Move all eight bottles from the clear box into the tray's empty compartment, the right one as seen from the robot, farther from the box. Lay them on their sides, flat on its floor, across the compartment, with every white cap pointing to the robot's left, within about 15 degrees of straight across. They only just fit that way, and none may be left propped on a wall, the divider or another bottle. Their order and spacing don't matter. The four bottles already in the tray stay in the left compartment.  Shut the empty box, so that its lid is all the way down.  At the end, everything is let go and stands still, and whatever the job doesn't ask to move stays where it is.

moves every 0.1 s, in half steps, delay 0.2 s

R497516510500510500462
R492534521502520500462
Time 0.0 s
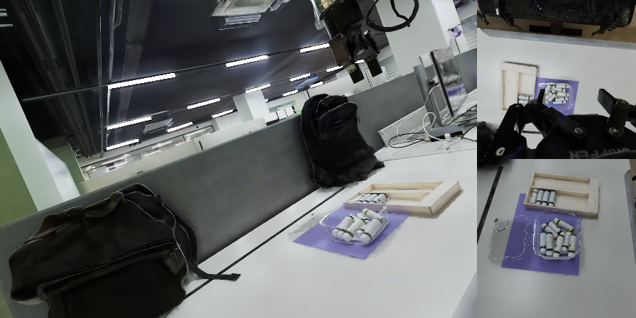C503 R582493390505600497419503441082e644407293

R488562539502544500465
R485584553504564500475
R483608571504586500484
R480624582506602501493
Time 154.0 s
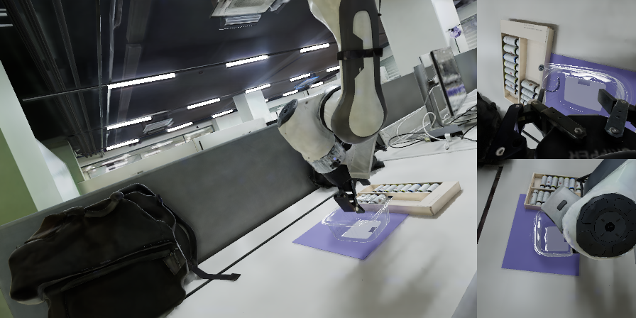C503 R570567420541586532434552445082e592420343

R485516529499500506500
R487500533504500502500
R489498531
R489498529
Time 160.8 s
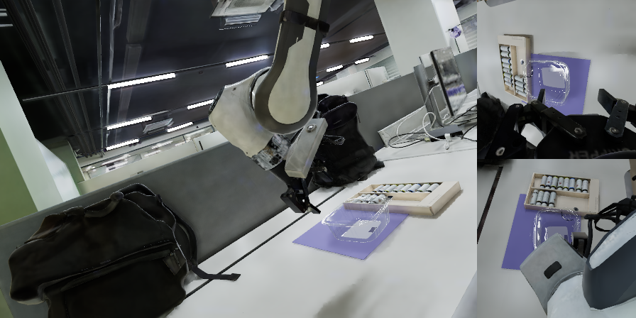C503 R539548399546584530429555455082e590417333

done
